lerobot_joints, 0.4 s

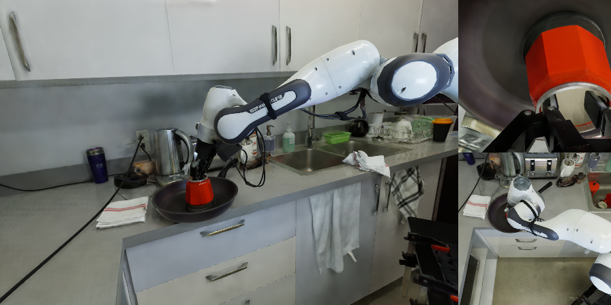R joints 9 52 0 -62 -2 136 2, 858 139 287, 39 5 -92, -16 99 -1, 36. Camera 355 708 573, 52 -82 -25, -85 -52 -7
{"j1.pos": 9.2, "j2.pos": 51.9, "j3.pos": 0.2, "j4.pos": -61.5, "j5.pos": -1.6, "j6.pos": 136.3, "j7.pos": 1.7, "grip.pos": 41}

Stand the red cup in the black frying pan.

{"j1.pos": 8.0, "j2.pos": 53.2, "j3.pos": 1.4, "j4.pos": -59.8, "j5.pos": -1.9, "j6.pos": 135.9, "j7.pos": 1.5, "grip.pos": 4}
